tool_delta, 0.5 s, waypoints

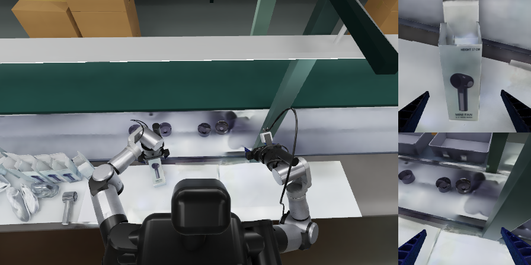R 286 976 550, -26 59 77, 95 2 30, 103. L -228 1193 573, -5 99 11, 96 2 29, 103. Camera 1321, 1 84 54, 100 -2 0

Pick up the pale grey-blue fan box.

L495496559501501499501
